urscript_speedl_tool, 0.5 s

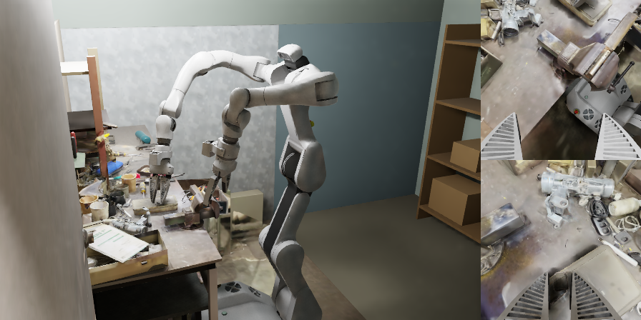R -358 805 1696, -10 91 -40, -97 0 24, 31. L -94 692 1495, -23 97 12, 49 1 87, 119. Base. Camera 863, 0 34 94, 100 0 0

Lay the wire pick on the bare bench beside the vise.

speedl(in_tool([-0.002, 0.001, 0.013, 0.00, 0.01, 0.00]), a=5) # right
rq_move(186) # right
speedl(in_tool([0.000, 0.000, 0.000, 0.00, 0.00, 0.00]), a=5) # left
rq_move(2) # left
set_base([0.000, 0.000, 0.000])
